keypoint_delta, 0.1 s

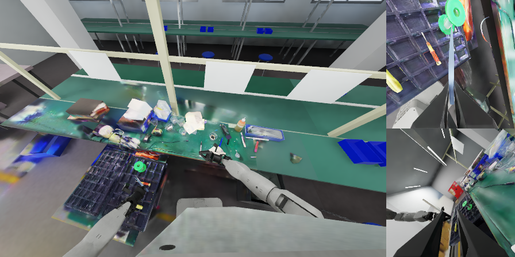R 51 763 295, -95 -23 23, -6 82 57, 28. L -357 875 79, 1 83 55, 57 -46 68, 10. Base. Camera 896, -1 83 56, 100 1 0

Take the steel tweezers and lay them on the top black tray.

R500500500500497497500504503 L485513490449525457464509464 B500500500
